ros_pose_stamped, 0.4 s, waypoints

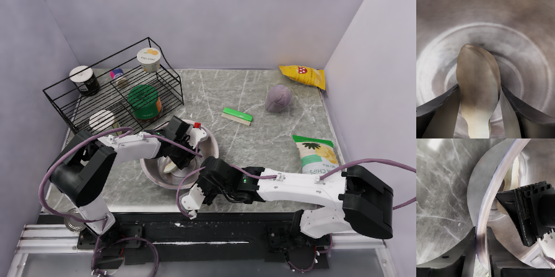R 168 12 101, 23 61 -76, 59 53 61, 15. L 282 79 22, 29 -38 -88, -79 -61 0, 51. Camera -123 8 861, 51 -2 -86, -1 -100 2
right_pose: {position: {x: 0.1681, y: 0.0121, z: 0.1012}, orientation: {x: -0.336, y: -0.876, z: -0.347, w: 0.000}}
right_gripper: {position: 0.0147}
left_pose: {position: {x: 0.2820, y: 0.0788, z: 0.0222}, orientation: {x: 0.870, y: -0.426, z: 0.223, w: 0.111}}
left_gripper: {position: 0.0506}

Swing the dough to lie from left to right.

right_pose: {position: {x: 0.1685, y: 0.0115, z: 0.1021}, orientation: {x: -0.336, y: -0.876, z: -0.347, w: 0.001}}
right_gripper: {position: 0.0068}
left_pose: {position: {x: 0.2815, y: 0.0774, z: 0.0222}, orientation: {x: 0.867, y: -0.428, z: 0.228, w: 0.114}}
left_gripper: {position: 0.0417}
